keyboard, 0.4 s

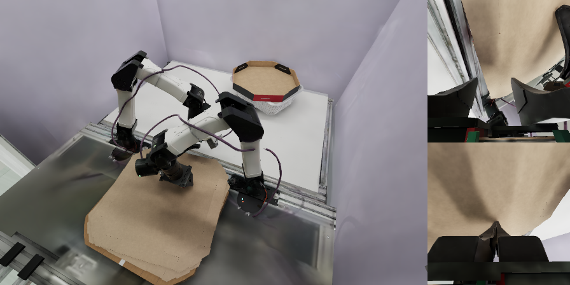R -92 684 402, 9 97 23, 37 -25 89, 0. L -131 676 554, -14 87 -46, -23 -49 -84, 71. Camera 735, 0 74 67, 100 0 0

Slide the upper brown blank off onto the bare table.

R> r1 L> q1 x1
